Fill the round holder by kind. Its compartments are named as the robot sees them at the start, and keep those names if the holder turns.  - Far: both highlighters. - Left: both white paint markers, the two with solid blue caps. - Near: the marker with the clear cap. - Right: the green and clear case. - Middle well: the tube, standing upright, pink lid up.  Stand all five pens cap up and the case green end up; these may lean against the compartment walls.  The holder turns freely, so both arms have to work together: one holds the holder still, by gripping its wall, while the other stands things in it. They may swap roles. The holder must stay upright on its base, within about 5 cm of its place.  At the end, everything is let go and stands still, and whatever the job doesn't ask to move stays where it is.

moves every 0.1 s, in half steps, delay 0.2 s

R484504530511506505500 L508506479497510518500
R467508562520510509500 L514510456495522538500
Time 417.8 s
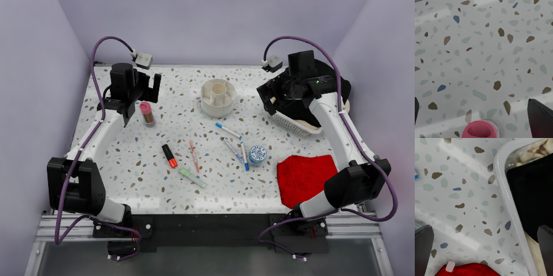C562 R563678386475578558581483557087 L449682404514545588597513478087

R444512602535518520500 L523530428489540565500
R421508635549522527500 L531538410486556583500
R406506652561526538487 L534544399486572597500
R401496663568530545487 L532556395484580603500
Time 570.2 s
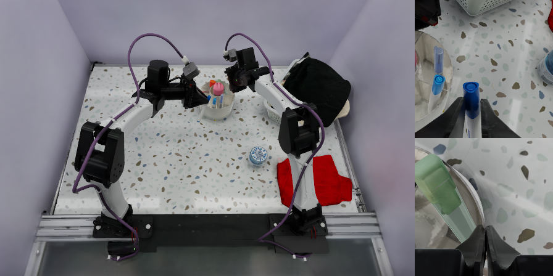C562 R530713428467573559588501548003 L505685394595521525529480407012

L496414580546506454490
L501424569547504457490
L507456546538502466490
L508482530530502475490
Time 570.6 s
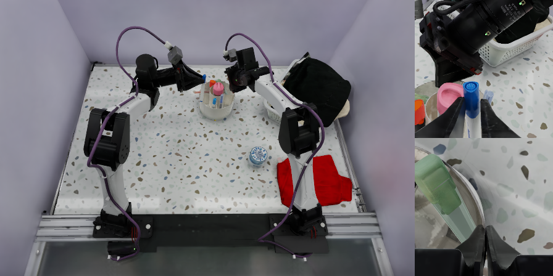C562 R530713428467573559588501548003 L502675409596494526525487404012

L505514511517502485490
L505530503507502493490
L505528503501500496490
L505528503497500498490
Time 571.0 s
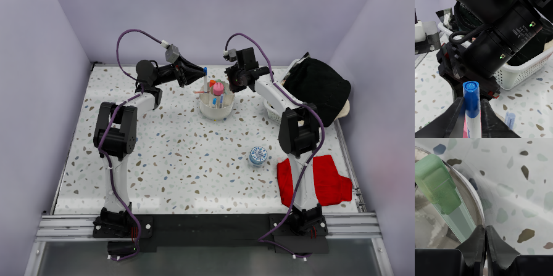C562 R530713428467573559588501548003 L503673414596482523522496403012

L504530505
L504530505
L504530505
L504528505
L504530505
L505526503
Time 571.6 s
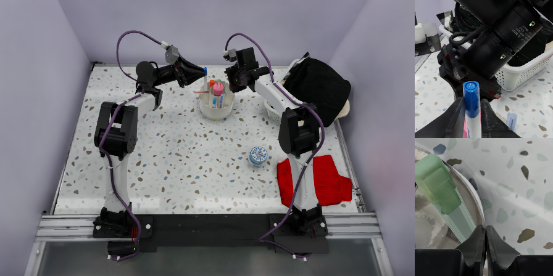C562 R530713428467573559588501548003 L503673414596481522522498403012

L503516502
L500502500
L498496499
hold
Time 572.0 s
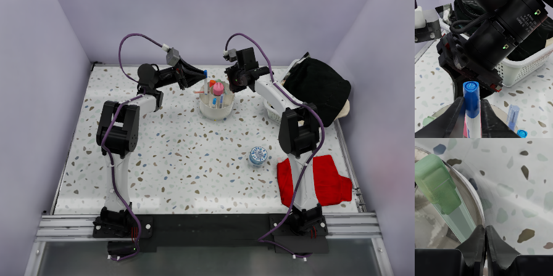C562 R530713428467573559588501548003 L503677414596481523522495403012

hold
hold
hold
hold
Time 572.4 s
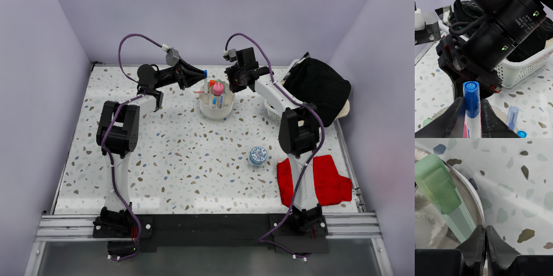C562 R530713428467573559588501548003 L503677414596481522522496403012

hold
hold
L505492496499492502490
L512488494499484502490
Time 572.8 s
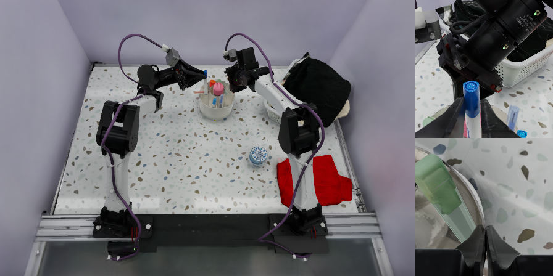C562 R530713428467573559588501548003 L503677414595481523522495403012

L512492486500470507490
L515482479505460513490
L514478473513456516490
L510482478518456520490
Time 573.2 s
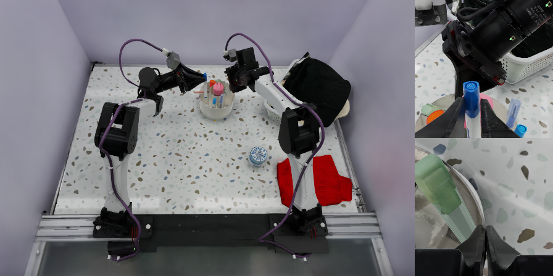C562 R530713428467573559588501548003 L503681413593484532531489406012

L508488489517470514490
L507494493512482511490
L505500496508494506490
L505504493505502503490
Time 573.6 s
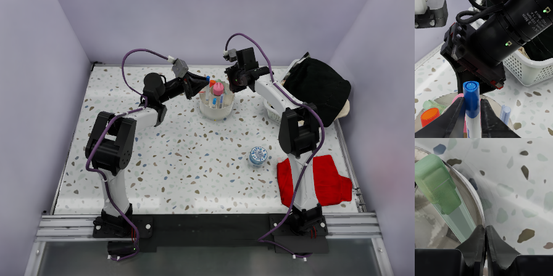C562 R530713428467573559588501548003 L505679409587488548548496412012

L506508492506506502490
L508518491509506501490
L507538490512506501490
L507558493513506499490
